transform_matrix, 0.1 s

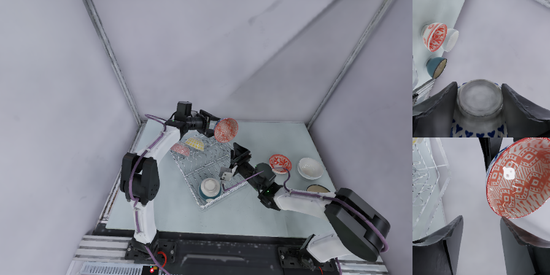R 367 -25 229, 76 64 2, 8 -13 99, 42. L 472 37 268, 44 -82 -37, 46 -15 88, 52. Camera -83 70 830, 65 3 -76, 4 -100 -1
right matrix: -0.639 0.083 0.765 0.367 0.753 -0.132 0.644 -0.025 0.155 0.988 0.022 0.229; gripper: 0.042
left matrix: 0.774 0.459 0.436 0.472 0.551 -0.149 -0.821 0.037 -0.312 0.876 -0.368 0.268; gripper: 0.052

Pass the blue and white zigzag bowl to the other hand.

right matrix: -0.615 0.071 0.785 0.381 0.775 -0.127 0.619 -0.011 0.144 0.989 0.023 0.235; gripper: 0.035
left matrix: 0.775 0.459 0.435 0.472 0.550 -0.151 -0.821 0.037 -0.311 0.876 -0.370 0.268; gripper: 0.035
